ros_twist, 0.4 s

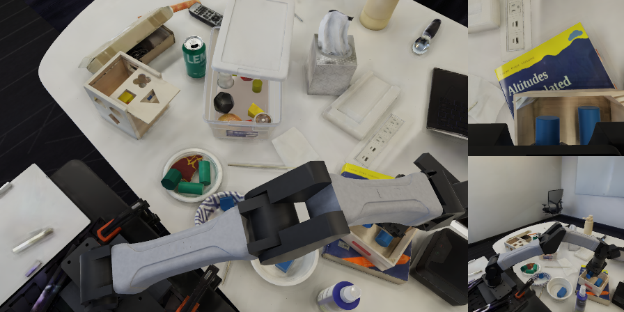R 448 -288 107, 39 18 -90, -6 -97 -22, 26. Camera 77 -204 836, 35 29 -89, 65 -76 1

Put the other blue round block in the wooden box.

twist: {linear: {x: -0.008, y: 0.000, z: -0.059}, angular: {x: 0.00, y: 0.02, z: -0.01}}
gripper: {position: 0.012}
